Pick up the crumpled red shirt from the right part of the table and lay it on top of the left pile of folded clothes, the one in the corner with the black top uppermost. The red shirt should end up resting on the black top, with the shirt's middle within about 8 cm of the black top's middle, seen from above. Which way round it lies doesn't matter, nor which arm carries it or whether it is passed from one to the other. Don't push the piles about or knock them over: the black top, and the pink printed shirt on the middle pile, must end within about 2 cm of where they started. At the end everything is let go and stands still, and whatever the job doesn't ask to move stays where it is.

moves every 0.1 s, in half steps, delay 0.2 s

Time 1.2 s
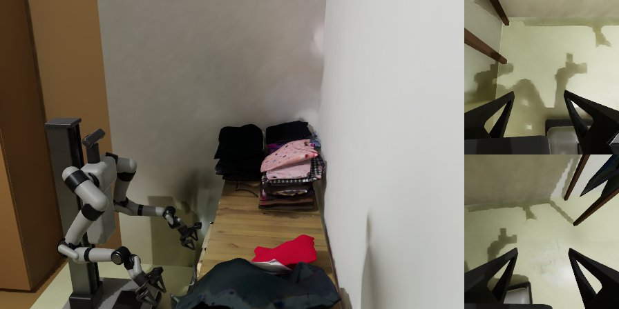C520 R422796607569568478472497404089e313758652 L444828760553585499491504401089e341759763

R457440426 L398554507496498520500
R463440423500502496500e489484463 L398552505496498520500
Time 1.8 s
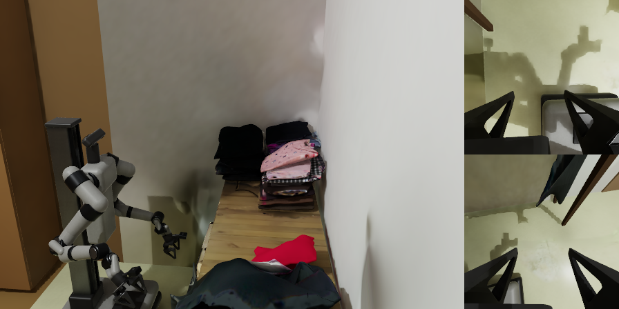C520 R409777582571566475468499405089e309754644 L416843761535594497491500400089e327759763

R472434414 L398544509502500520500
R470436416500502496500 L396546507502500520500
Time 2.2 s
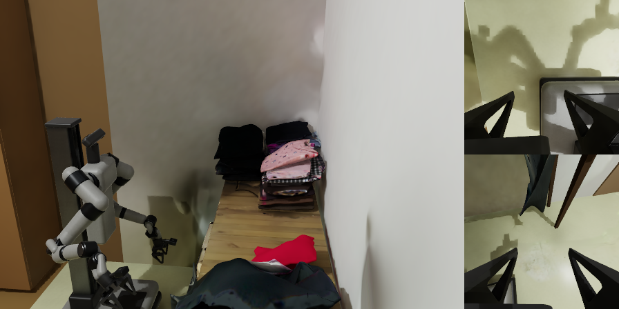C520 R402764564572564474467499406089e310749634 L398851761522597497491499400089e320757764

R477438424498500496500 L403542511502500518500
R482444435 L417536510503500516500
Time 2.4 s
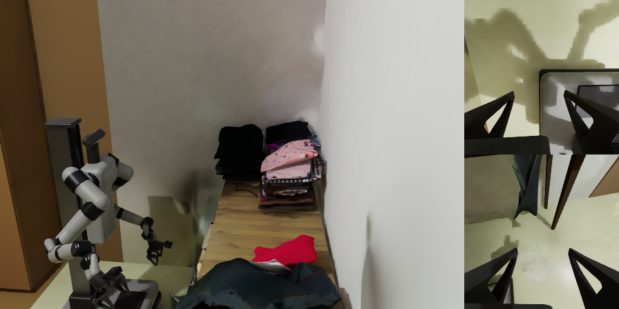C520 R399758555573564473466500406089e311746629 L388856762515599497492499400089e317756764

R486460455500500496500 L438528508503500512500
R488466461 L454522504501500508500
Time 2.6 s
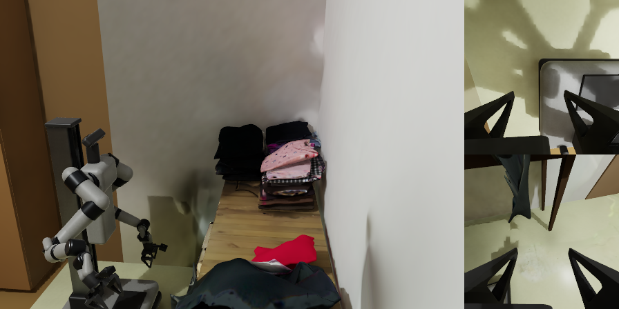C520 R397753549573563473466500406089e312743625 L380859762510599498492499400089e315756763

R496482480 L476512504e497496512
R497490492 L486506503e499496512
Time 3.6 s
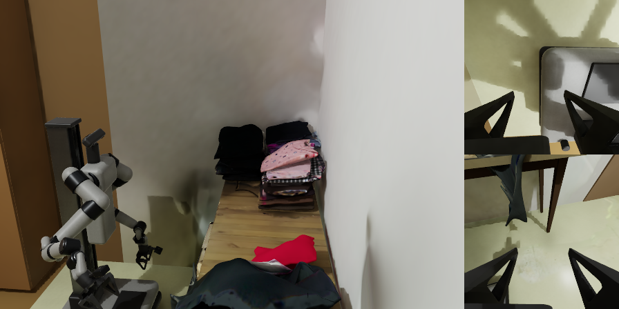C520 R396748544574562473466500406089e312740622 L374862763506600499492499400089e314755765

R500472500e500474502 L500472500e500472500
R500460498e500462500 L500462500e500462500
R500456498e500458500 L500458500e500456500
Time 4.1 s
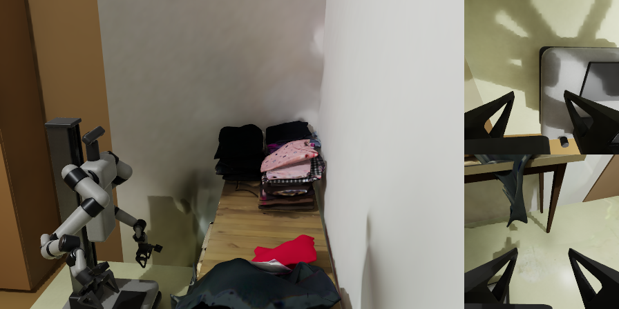C520 R396744544574562473466500406089e312735622 L374857763506600499492499400089e314750765

R500456498e500456500 L500454500e500456500
R500456498e500456502 L500454500e500456500
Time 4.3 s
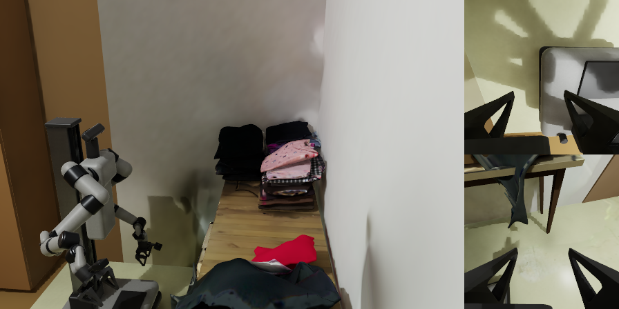C520 R396740544574562473466500406089e312732622 L374854763506600499492499400089e314746765

R500456500e500456502 L500454500e502456500
R500456500e500456500 L500454500e502456500
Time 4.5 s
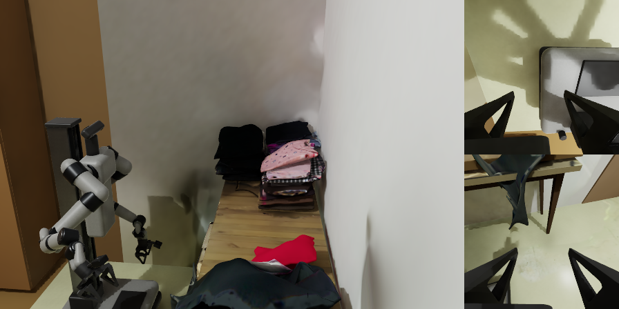C520 R396736544574562473466500406089e312728622 L374850763506600499492499400089e314743765

R500456498e500456500 L500456500e502456500
R500460498e500454502 L498458502e504454498
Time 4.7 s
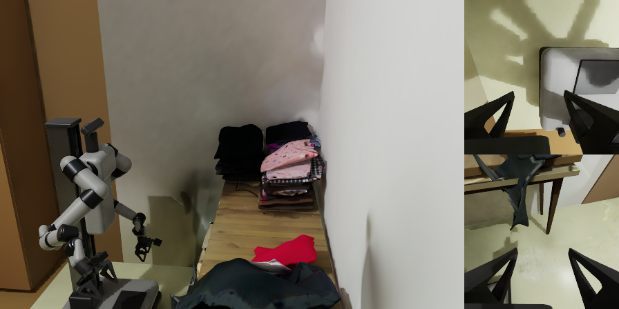C520 R396732544574561473466500406089e312725622 L374847763506600499492499400089e314740765

R498460500e500452504 L498456502e506450497
R498462500e500454504 L502454500e504452498
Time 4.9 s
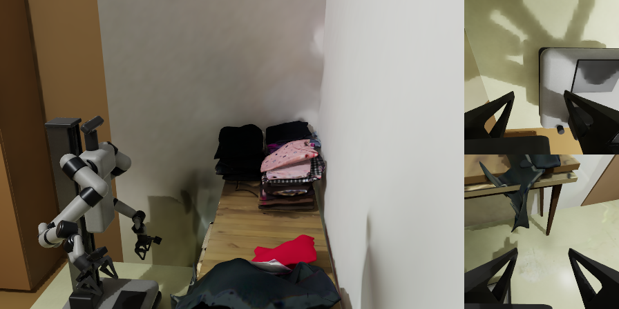C520 R396728544575561473466499406089e312722621 L373844763506600499492499400089e313736765

R500462500e500456502 L504454496e502454498
R502462502e500456502 L504456498e502456498
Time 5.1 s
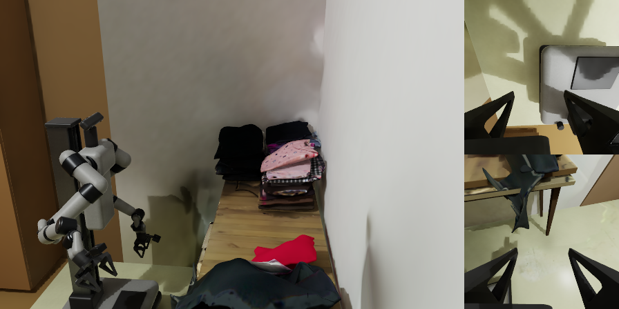C520 R395725544574561472466499406089e312718622 L372840764505600499492500400089e313732765

R502462502e500456502 L504456498e502456498
R502462502e500458502 L504456498e502458498
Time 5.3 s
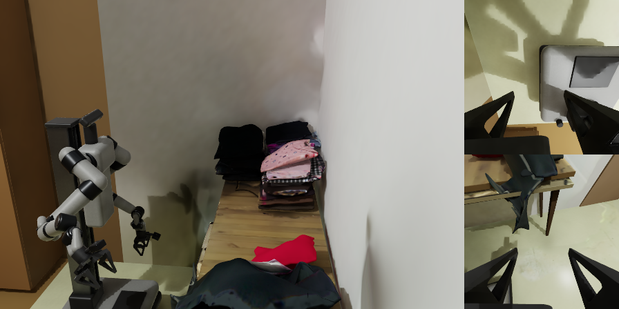C520 R395721544574561472466499406089e312714622 L372836764505600499492500400089e313729765

R502462500e500458502 L504454496e502458498
R500462500e500456504 L506456497e506456495
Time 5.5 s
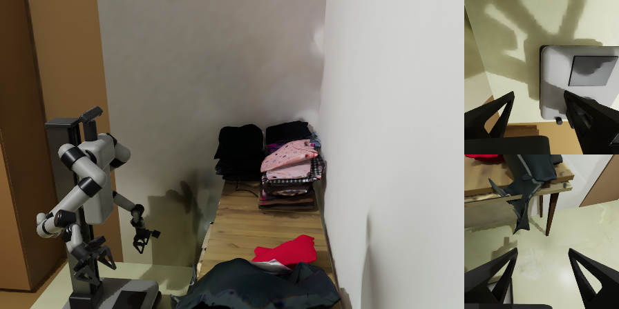C520 R396718544574561473466499406089e312711622 L373833764506600499492500400089e313726765

R498460498e501452506 L502454504e506450495
R498458500e500452504 L500454500e504452498
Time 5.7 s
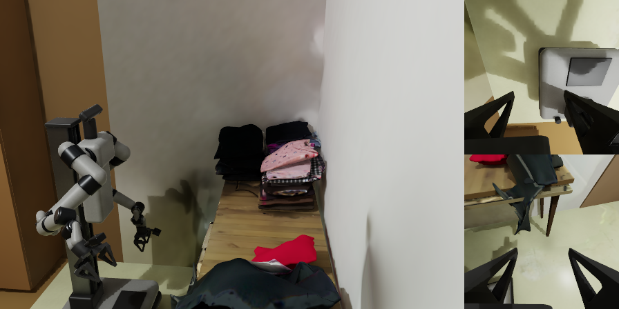C520 R396715544574561473466499406089e312708622 L373830763506600499492499400089e313722765

R502460502e500456502 L506454495e502456498
R502462502e500458502 L504456496e502458498
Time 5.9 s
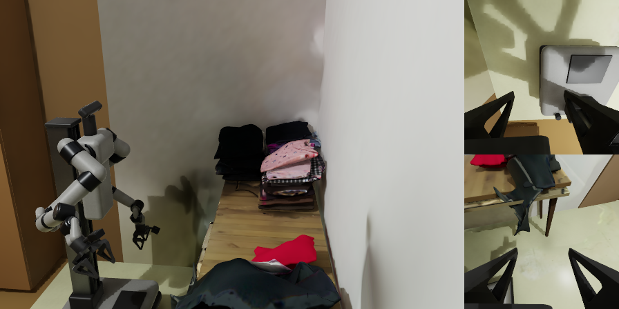C520 R395711544574561472466499406089e312704622 L372826764505600500492500400089e313718765

R502462502e500458502 L504456498e502458498
R502460502e500456502 L504456498e502456498
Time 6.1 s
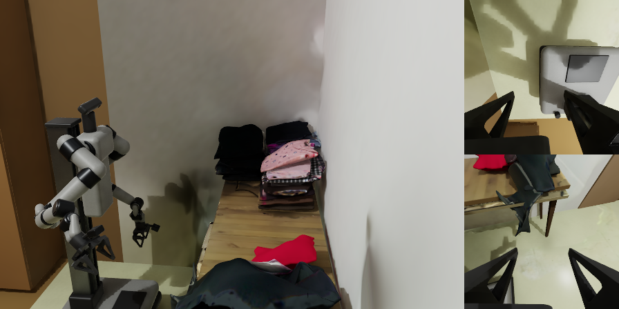C520 R395707544574561472466499406089e312700622 L372822764505600500492500400089e313715765

R502460502e500456502 L504454496e502456498
R502462502e500456502 L504454496e502458498
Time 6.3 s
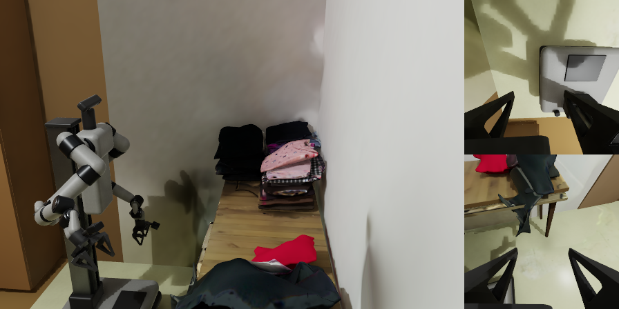C520 R395704544574561472466499406089e312697622 L372819764505600500492500400089e313711765

R500460500e498458502 L506456495e502458498
R498460500e498456504 L506458497e506456497
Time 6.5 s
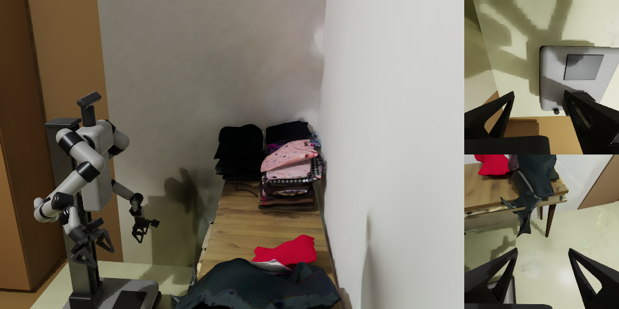C520 R396701544574561473466499406089e312693622 L373815763506600499492500400089e313708765

R496458498e498452504 L498456502e506450497
R496456498e498452502 L502452500e504452498
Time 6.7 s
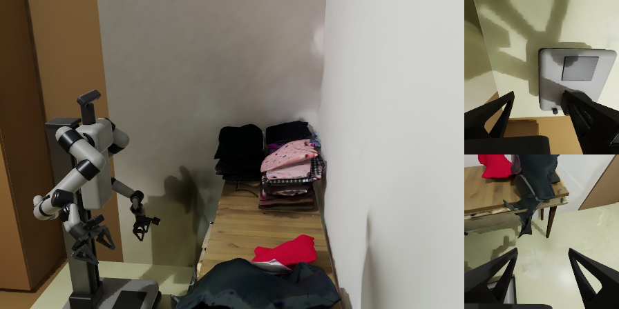C520 R396697544574561473466499406089e312690622 L373812763506600499492499400089e313705765

R500458500e498454502 L504454498e502454498
R500460500e498456502 L502456498e502456498
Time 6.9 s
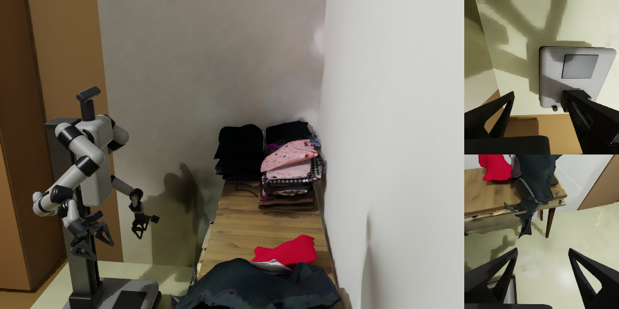C520 R396694544574561473466499406089e312686622 L373808764505600499492500400089e314701765

R498458500e498456502 L502456498e502458498
R498458498e498456502 L504456496e502458498
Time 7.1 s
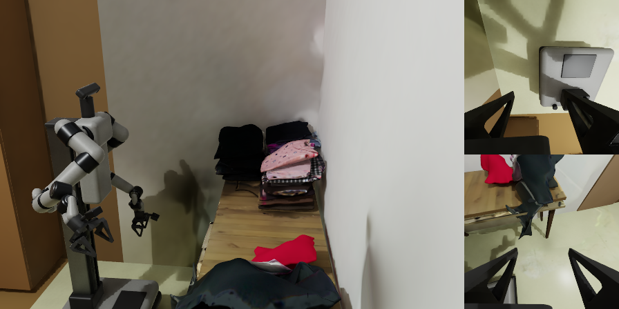C520 R396690544574561473466500406089e312683622 L372805764505600499492500400089e313697765

R498458498e500456504 L506456497e506456495
R496458498e501452506 L500456502e506450495
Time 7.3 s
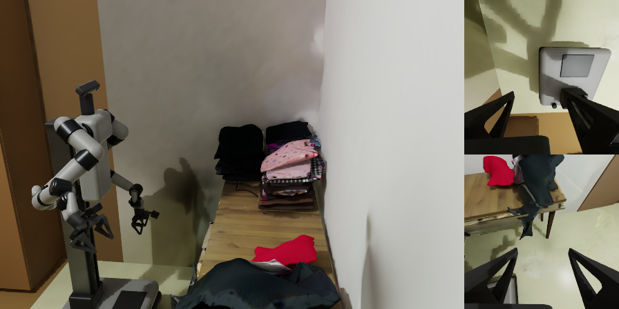C520 R396687544575561473467500406089e312680622 L374801763507600499491499400089e313694765

R498458500e498452504 L502454500e504452498
R502456502e498454500 L504454496e502454498
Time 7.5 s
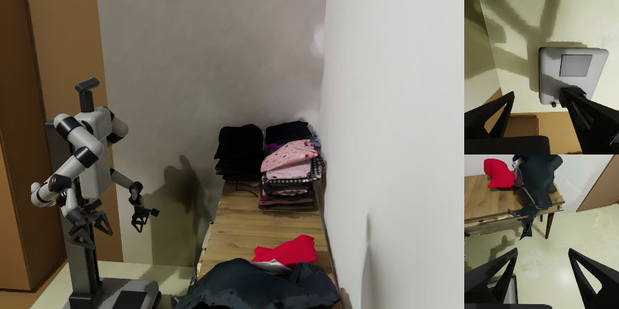C520 R395683544574561472465499406089e312676622 L372798764505600499492500400089e313690765

R502456500e498456500 L506454495e502456498
R500458500e498456500 L504456496e502456498
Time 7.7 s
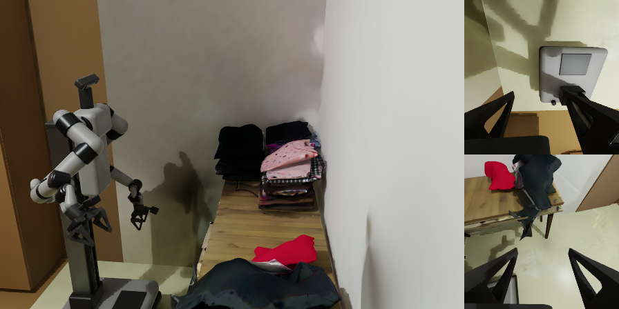C520 R395680544574561472465499406089e312672622 L372795764505600499492500400089e313687765

R500458500e498456502 L506454495e502458498
R500464500e498462502 L504462496e502464498
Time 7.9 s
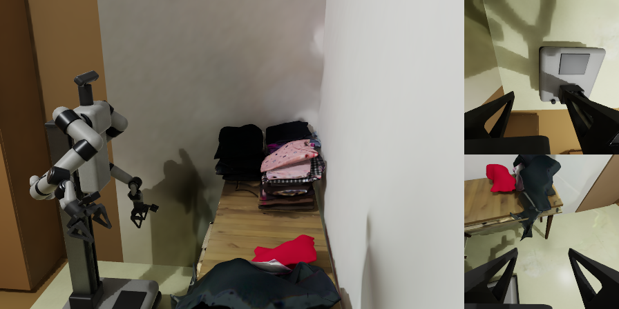C520 R395676544574561472466499406089e312669622 L372791764505600499492500400089e313683765

R500480502e498476500 L504476496e502478498
R500492500e498488502 L504488498e504488498
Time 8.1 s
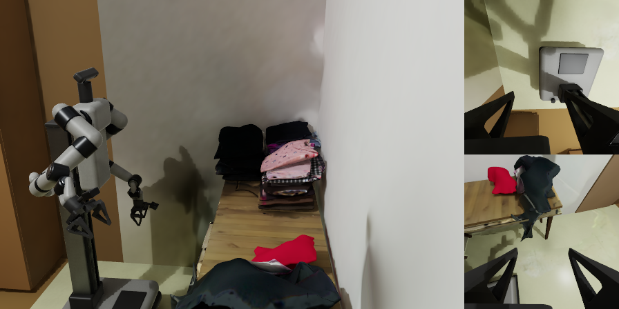C520 R396673544574561473466499406089e312666622 L373788764506600499492500400089e313680765

R498496498e500492504 L502494500e506492497
R496498498e498494504 L502494500e506492497
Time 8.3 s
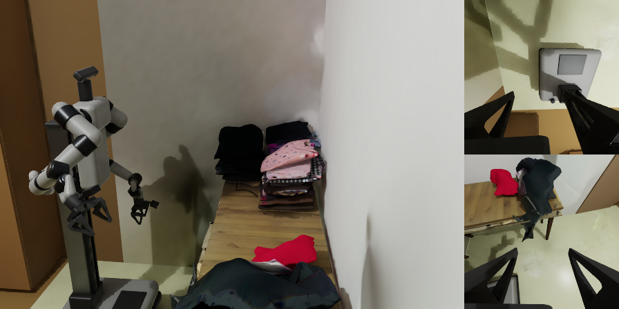C520 R396672544575561473467500406089e312665621 L373787763506600499492500400089e313680765

R496500498e498494504 L502496500e506492497
R496498498 L502494502
R496498498 L500496502
L500496500
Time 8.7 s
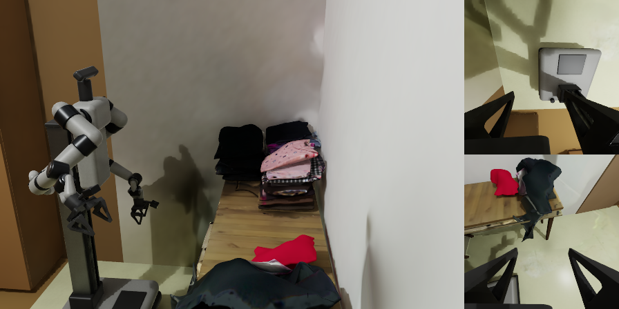C520 R396672544575561473467500406089e312665621 L373787763506600499492499400089e313680765

hold
hold
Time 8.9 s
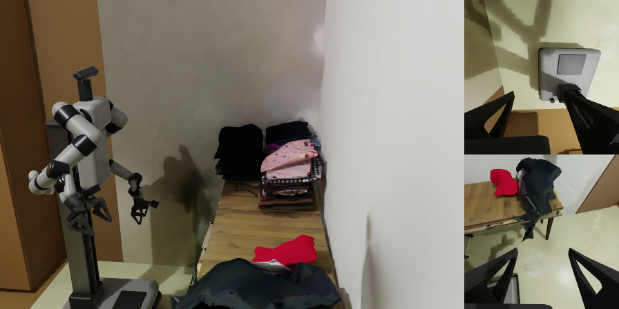C520 R396672544574561473466500406089e313665621 L374787763506600499492499400089e314680765

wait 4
B505500503
B510499506
B515499508
R502496502 B518499508
R502496502 B519499509
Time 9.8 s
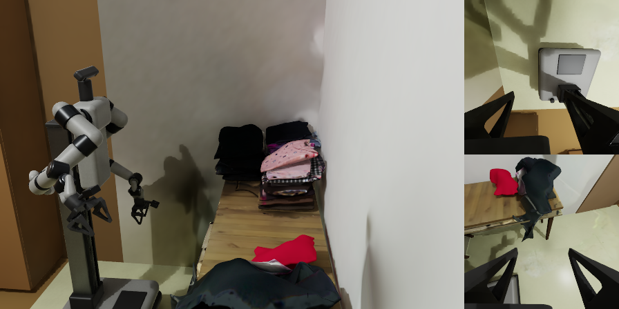C520 R398672544574561474467500406089e314665621 L375787763506600499492499400089e315680765

R502496500 B519499509
R502496500 B519498509
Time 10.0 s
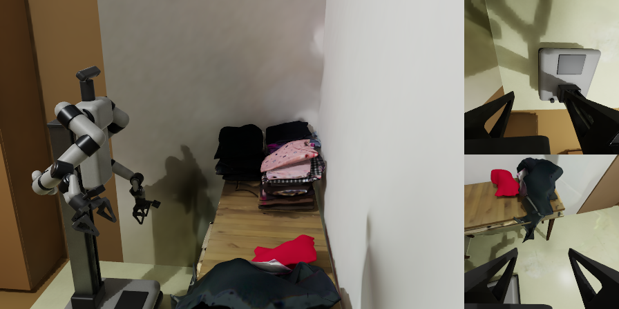C520 R402672545575561474467500405089e317665621 L377787763506600499493499400089e317680765

R502496500 B519498509
R502496500 B519498509
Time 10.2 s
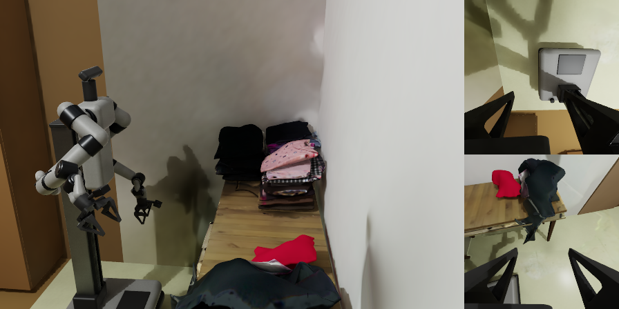C520 R406672545575561475468500405089e321665620 L379787764506600499494499400089e319680764

B519498508
B519498508
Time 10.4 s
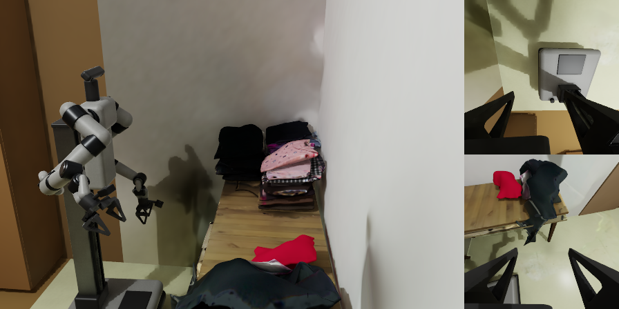C520 R410672546575561476469500405089e324665620 L381787764506600499495499400089e321680764

B519498509
B519498509
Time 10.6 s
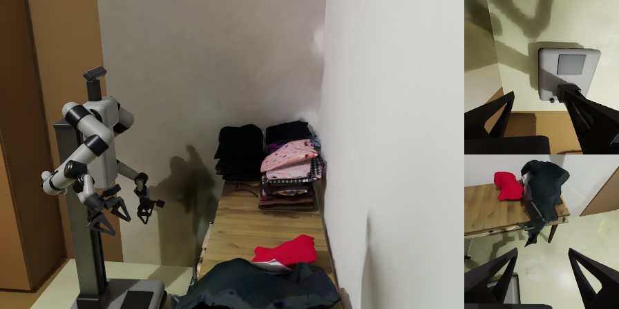C520 R414672546575561476470500405089e327665620 L383787764506600499496499400089e323680763

B519498509
B519498509
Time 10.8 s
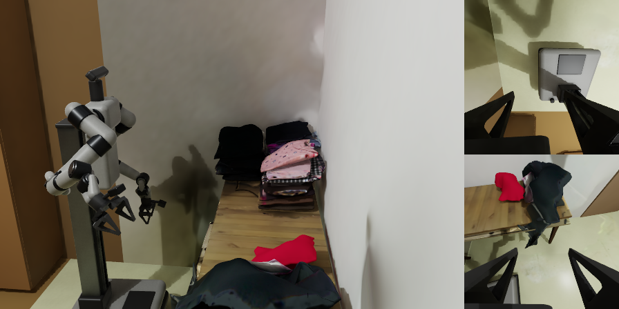C520 R418672547576561477471500404089e331665619 L385787764506600499497499400089e324680763

B519498509
B519498509
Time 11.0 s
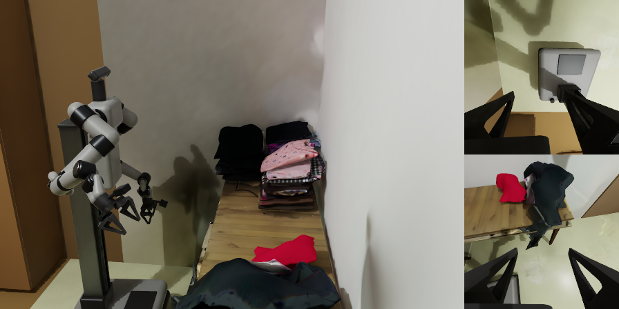C520 R422672547576561478472500404089e334665619 L387787764506600499498499400089e326680763

B519498509
B519498508
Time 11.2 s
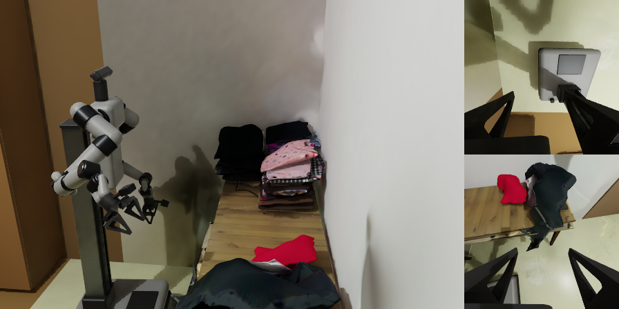C520 R427672548576561479473500404089e338665619 L388787764506600499499499400089e328680762

B519498508
B519499509
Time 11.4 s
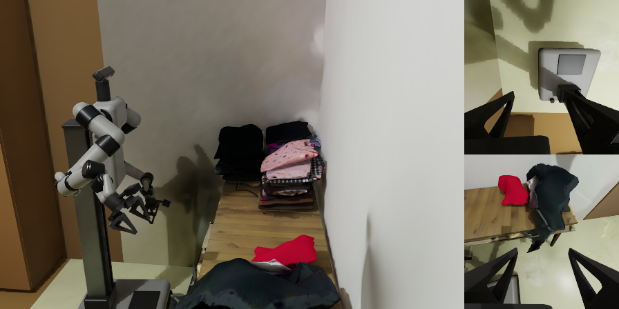C520 R431672548576561479474500403089e341665618 L390787764506600499500499400089e330680762

B519499509
B519499509
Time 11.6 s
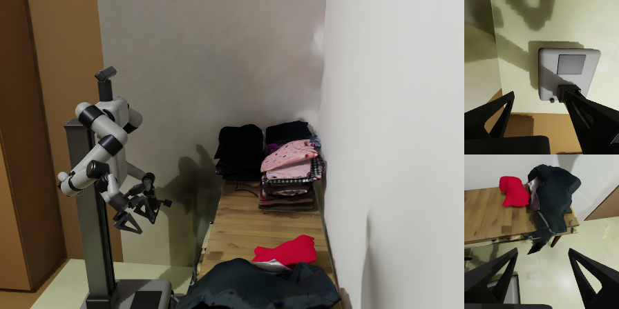C520 R434672549576561480475500403089e344665618 L392787765506600499501499400089e332680761

B519499509
B519499509
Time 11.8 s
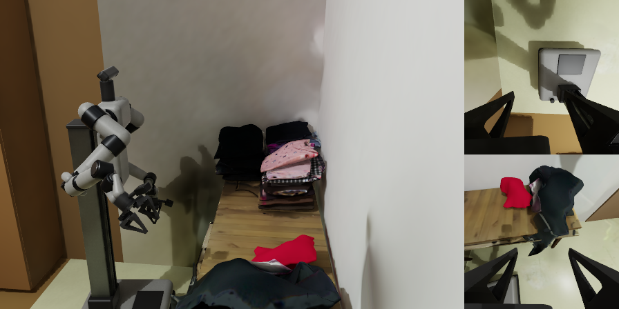C520 R439672549577561481476500403089e348665618 L394787765506600499502499400089e334680761

B519499509
B519500509
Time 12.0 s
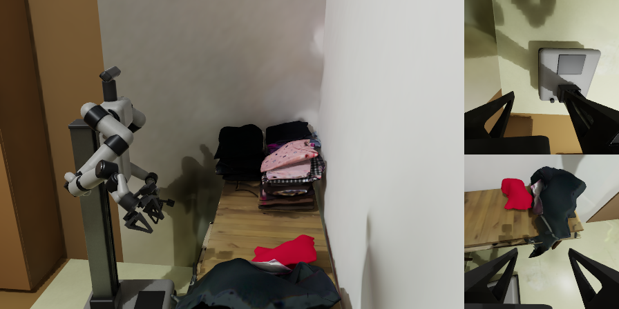C520 R443672550577561482477500403089e351665617 L396787765506600499503499400089e336680760

B519500509
B519500509
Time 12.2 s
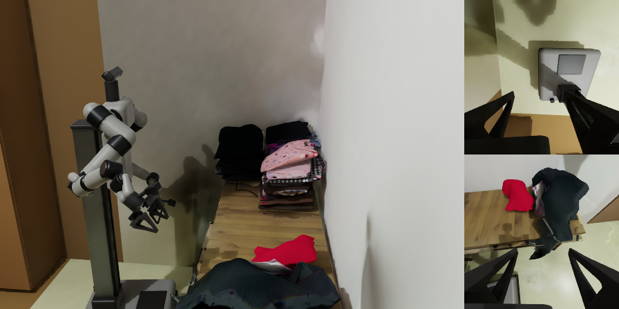C520 R447672550577561482478500403089e354665617 L398787765506600499504499400089e338680760

B519500508
B519500508
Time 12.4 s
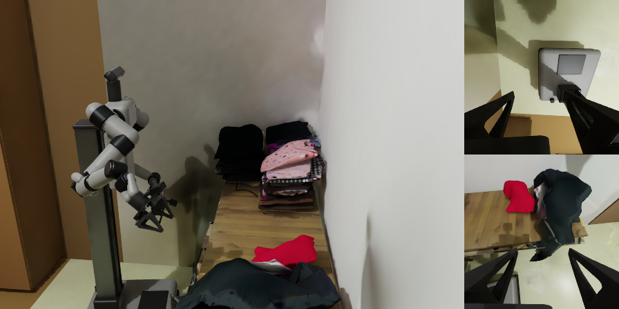C520 R451672551577561483479500402089e358665617 L400787765506600499505499400089e340680760

B520500509
B520500509
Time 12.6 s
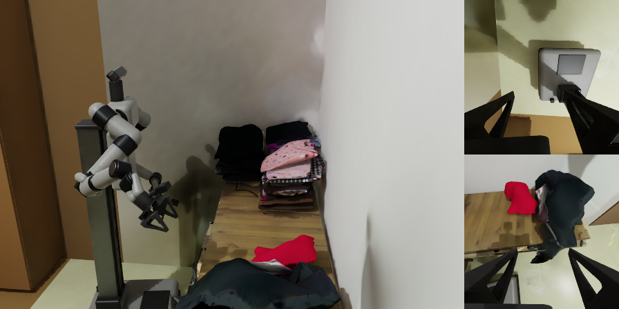C520 R454672552577561484479500402089e361665617 L402787766506600499506499400089e342680760

B520500509
B519500509
